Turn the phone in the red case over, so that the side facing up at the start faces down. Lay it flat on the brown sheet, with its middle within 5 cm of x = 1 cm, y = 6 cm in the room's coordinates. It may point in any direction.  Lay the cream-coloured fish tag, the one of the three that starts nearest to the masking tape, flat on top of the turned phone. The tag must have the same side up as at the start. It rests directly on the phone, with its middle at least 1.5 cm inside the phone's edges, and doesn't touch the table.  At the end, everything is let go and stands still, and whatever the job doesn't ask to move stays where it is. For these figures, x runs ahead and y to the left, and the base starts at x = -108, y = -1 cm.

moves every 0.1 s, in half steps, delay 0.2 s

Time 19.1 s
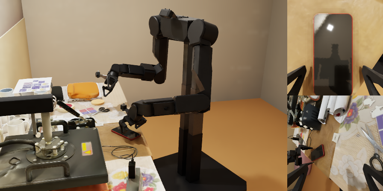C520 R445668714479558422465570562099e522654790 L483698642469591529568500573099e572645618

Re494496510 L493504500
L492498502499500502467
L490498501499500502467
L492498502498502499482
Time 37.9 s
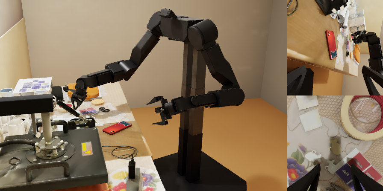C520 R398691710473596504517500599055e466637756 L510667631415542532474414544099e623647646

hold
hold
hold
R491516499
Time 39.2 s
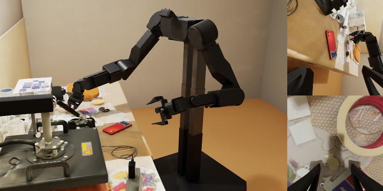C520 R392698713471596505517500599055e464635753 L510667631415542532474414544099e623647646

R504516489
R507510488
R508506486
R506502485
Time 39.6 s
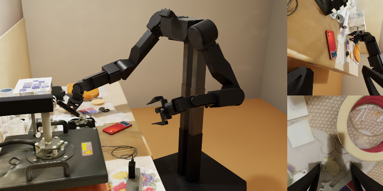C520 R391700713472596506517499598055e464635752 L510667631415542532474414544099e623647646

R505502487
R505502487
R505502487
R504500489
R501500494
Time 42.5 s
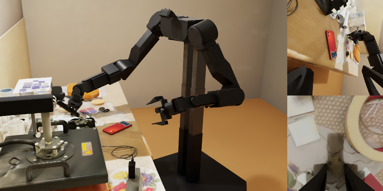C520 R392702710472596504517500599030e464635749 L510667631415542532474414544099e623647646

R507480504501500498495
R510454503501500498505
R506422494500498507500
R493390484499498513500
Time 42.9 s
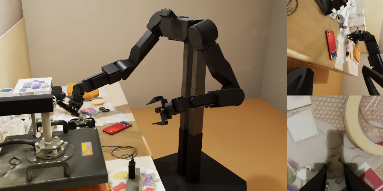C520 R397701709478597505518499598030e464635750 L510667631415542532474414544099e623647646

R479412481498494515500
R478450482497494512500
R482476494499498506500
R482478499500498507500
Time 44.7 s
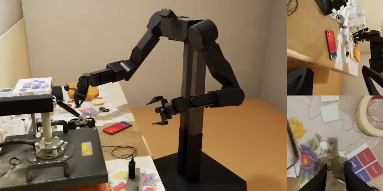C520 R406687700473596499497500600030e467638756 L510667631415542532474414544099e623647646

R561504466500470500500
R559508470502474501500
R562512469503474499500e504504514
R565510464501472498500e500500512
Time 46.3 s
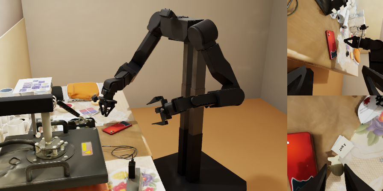C520 R448688673480596481430499571030e471641757 L510667631415542532474414544099e623647646

R565498452498474499500e489492471
R556504456497476501500
R553516461498478499500
R553522469501482498500
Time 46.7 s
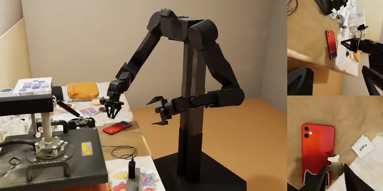C520 R458688665483596477418499558030e470640753 L510667631415542532474414544099e623647646

R537518480502490497500
R522526490
R514532496
R518534497e502502489
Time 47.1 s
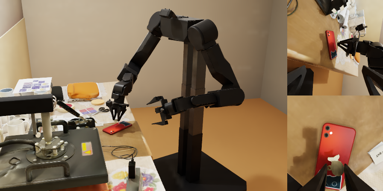C520 R463690661485596475414500551030e471641750 L510667631415542532474414544099e623647646

R523532497e503502490
R517528498
R510518494
R513520494
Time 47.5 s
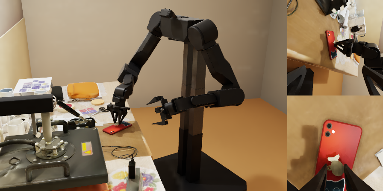C520 R464695661485596476414499551030e471641749 L510667631415542532474414544099e623647646

R513520494
R513522498
R514518499
R518514501
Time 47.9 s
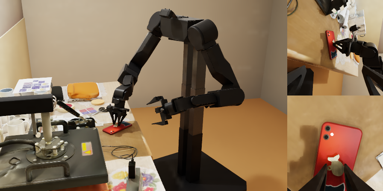C520 R464697660484596475414499551030e471641748 L510667631415542532474414544099e623647646

R519512499502498497520
R519512499500498496520
R519512499500498496513
R516512500
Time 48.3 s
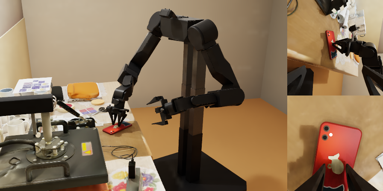C520 R464697660484596475414499550047e471641748 L510667631415542532474414544099e623647646

R513508498
R508504498
R504502500
R503504502
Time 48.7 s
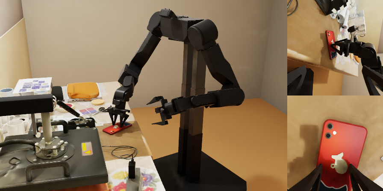C520 R465698660486596475414500550048e472642748 L510667631415542532474414544099e623647646

hold
hold
hold
hold
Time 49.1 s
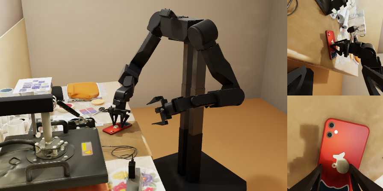C520 R466699660486596476413500550048e472642748 L510667631415542532474414544099e623647646

R498480499
R500458500
R499426502489500507500
R497402505480500514500
R499404522478498515500
R505412526475498515500
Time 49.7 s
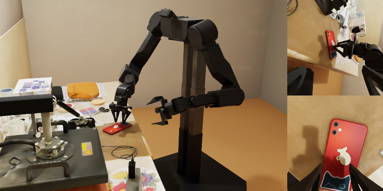C520 R468688661484595472414501551048e471641751 L510667631415542532474414544099e623647646

R508448518483500509500
R508480507492498502500
R495492501
R492494502
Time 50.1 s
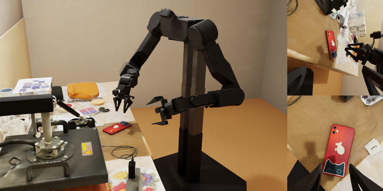C520 R470678664479590462413501549048e470641757 L510667631415542532474414544099e623647646

R492494502
R492494502
R494496503
R496496502
R496498502
R497498501
hold
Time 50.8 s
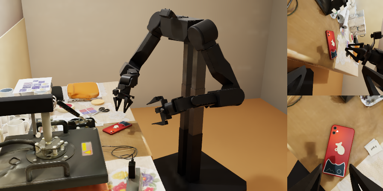C520 R470678664479590462413501549048e470641758 L510667631415542532474414544099e623647646

hold
hold
hold
hold
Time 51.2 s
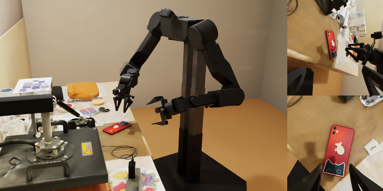C520 R469678664479590462413500549048e470641758 L510667631415542532474414544099e623647646

hold
hold
hold
hold
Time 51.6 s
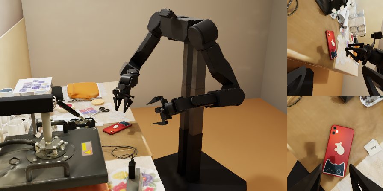C520 R469678664479590462413500549048e470641758 L510667631415542532474414544099e623647646

hold
hold
hold
hold
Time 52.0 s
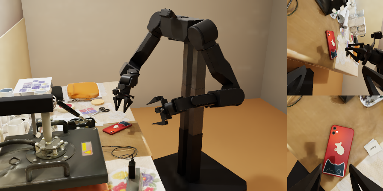C520 R469678664479590461413500549048e470641758 L510667631415542532474414544099e623647646

done
